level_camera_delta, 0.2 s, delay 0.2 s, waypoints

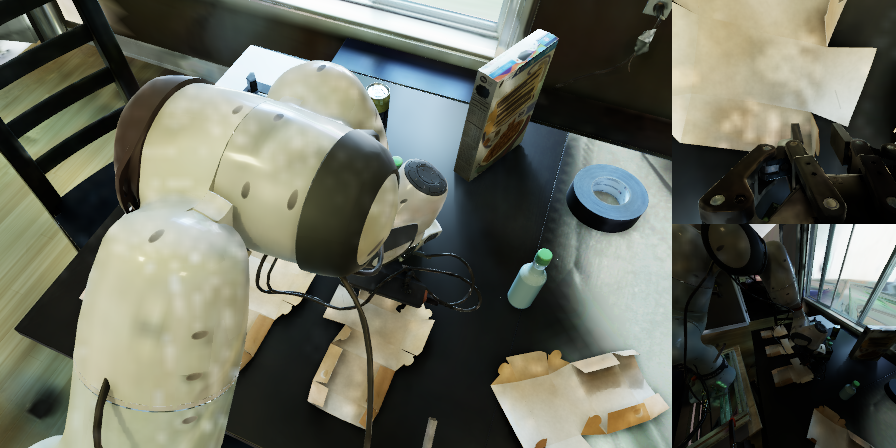R 52 919 512, -22 97 4, -95 -22 22, 33. Camera 955, 0 81 58, 100 0 0

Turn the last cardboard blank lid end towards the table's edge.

R509470494500499500501
